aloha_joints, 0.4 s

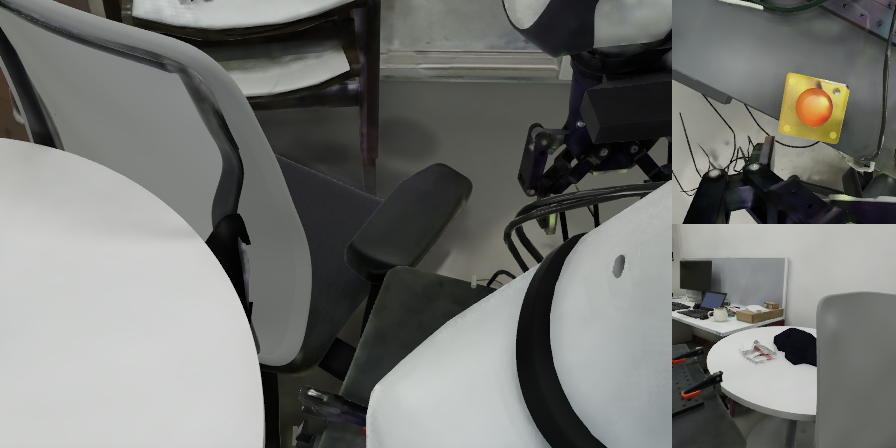R joints -38 -25 -54 -160 -32 126 2, 304 -5 206, -22 -12 -97, -44 90 -1, 88. Camera -264 48 795, 63 22 -75, 33 -95 0
[-0.655, -0.431, -0.934, -2.789, -0.567, 2.201, 0.027, 1.00]

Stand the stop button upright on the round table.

[-0.632, -0.328, -1.000, -2.798, -0.502, 2.312, 0.049, 1.00]
